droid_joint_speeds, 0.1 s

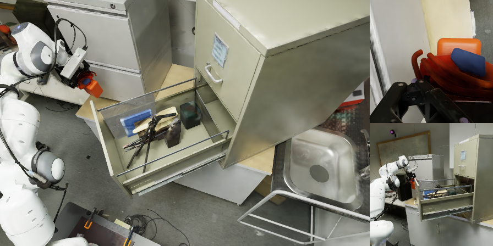R joints 34 32 -9 -49 -11 91 -57, 672 296 345, 27 -16 -95, -95 11 -29, 70. Camera 168 -448 1099, 51 22 -83, 39 -92 -1

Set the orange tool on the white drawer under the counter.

[0.03, 0.19, -0.01, 0.03, 0.00, 0.04, 0.01, 0.67]
